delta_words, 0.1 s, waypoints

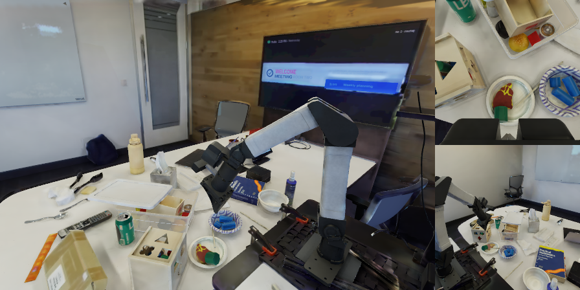R 14 461 605, -39 88 25, 59 3 81, 0. Camera 678, 1 34 94, 100 -4 0

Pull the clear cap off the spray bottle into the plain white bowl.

R right 40 up 20 away 40 tipaway 2 cw 3 tipleft 1
